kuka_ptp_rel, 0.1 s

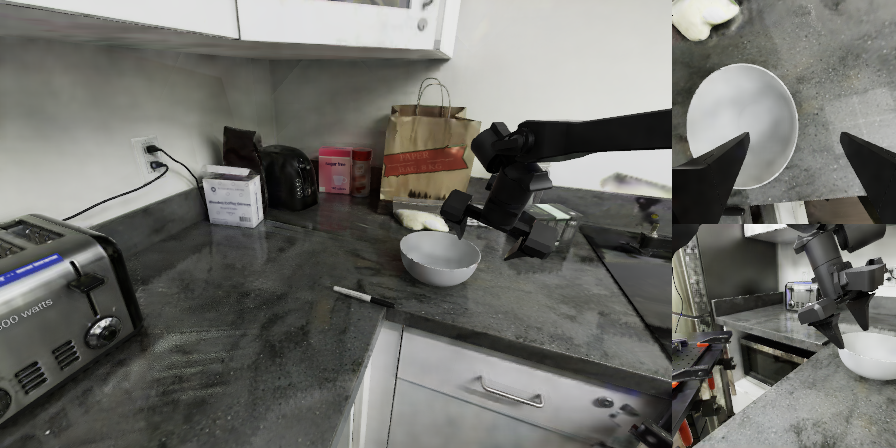R joints -13 132 117 -52 9 46, 523 -150 109, 35 -24 -91, -84 -51 -19, 85. Camera 153 331 407, 83 -36 -43, -40 -92 1

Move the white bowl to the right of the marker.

PTP_REL {A1 -0.01, A2 0.07, A3 -0.05, A4 0.14, A5 0.00, A6 0.00}
GRIP(85.6)
